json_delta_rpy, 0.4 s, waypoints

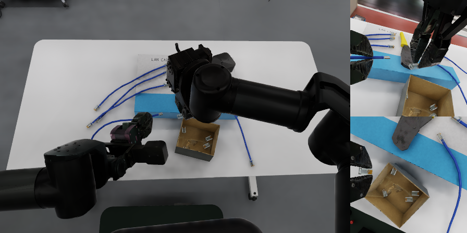R 450 -57 152, -6 -3 -100, -90 -43 7, 12. L 431 49 158, 71 -37 -59, -68 -19 -70, 4. Camera 131 20 862, 40 -7 -92, -2 -100 6

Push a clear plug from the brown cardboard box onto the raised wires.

{"right": {"position": {"x": 8.5, "y": 21.8, "z": 6.0}, "rotation": {"roll": -0.1, "pitch": 0.3, "yaw": -6.9}, "grip": 0.00}, "left": {"position": {"x": -0.7, "y": -0.7, "z": -0.1}, "rotation": {"roll": 0.1, "pitch": -0.1, "yaw": 0.1}, "grip": 0.00}}
